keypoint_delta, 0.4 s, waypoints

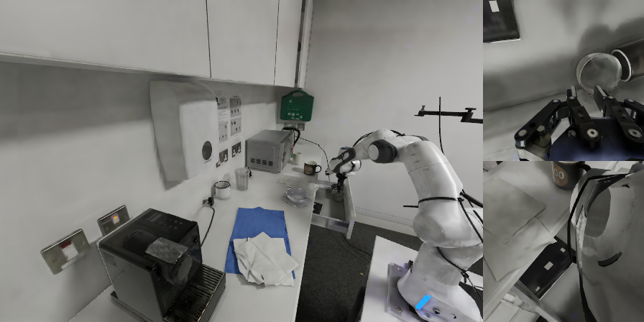R 732 690 1182, 11 99 10, 58 -15 80, 32. Camera 606, 0 36 93, 100 0 0

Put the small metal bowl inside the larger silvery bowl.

R503556506489500496493502505
